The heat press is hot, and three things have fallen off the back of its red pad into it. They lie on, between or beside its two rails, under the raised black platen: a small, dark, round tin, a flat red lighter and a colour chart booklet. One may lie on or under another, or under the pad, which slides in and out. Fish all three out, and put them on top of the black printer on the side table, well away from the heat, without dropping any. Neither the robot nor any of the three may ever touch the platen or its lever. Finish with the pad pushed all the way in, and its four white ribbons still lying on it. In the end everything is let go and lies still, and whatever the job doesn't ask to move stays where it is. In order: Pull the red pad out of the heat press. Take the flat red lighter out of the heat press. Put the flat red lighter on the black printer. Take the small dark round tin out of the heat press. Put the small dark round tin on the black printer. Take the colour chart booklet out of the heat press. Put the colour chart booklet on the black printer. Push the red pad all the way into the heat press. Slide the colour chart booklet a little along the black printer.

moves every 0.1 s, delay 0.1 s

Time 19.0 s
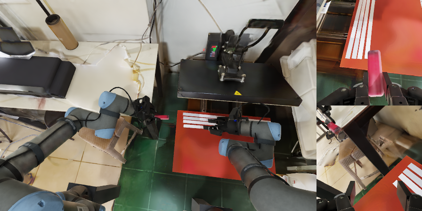C567 R551729317419550529556553564062 L484718327566575500502498400022

R533510505476533519505 L427477529500485502490
R533511504476533519509 L427477529500485502490
R533511505475533519505 L427477529499485503490
R534512505475533520509 L427477528500485503490
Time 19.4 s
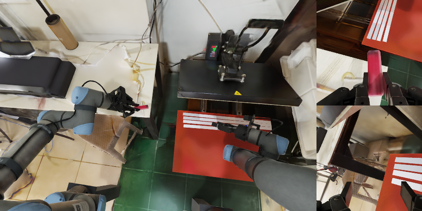C567 R563732319424542549557580519071 L457710338563577512521498402022

R534512505475533520505 L427477529500485502490
R535512506476533520509 L426478529500484502490
R535512507476533520505 L426478528500484502490
R536514514478533522509 L425479526500484502490
